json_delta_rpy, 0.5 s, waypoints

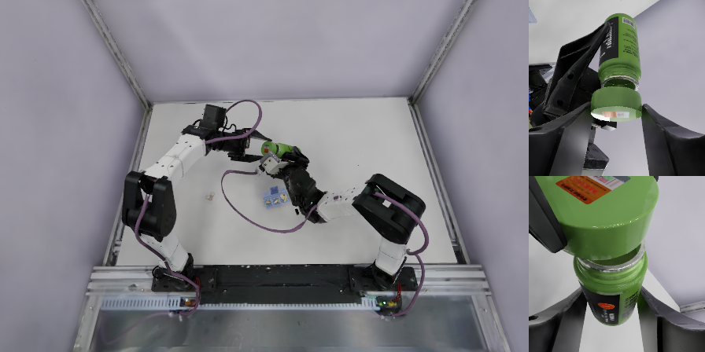R 377 -30 148, 96 27 -7, 23 -63 74, 49. L 356 44 207, 18 -80 -57, 85 -17 50, 49. Camera -169 19 955, 50 4 -87, 0 -100 -4

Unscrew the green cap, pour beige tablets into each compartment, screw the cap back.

{"right": {"position": {"x": -0.5, "y": -0.1, "z": -0.2}, "rotation": {"roll": 0.1, "pitch": 0.3, "yaw": 0.4}, "grip": 0.08}, "left": {"position": {"x": 0.3, "y": -1.2, "z": -3.0}, "rotation": {"roll": 0.0, "pitch": 0.3, "yaw": -0.1}, "grip": 0.08}}
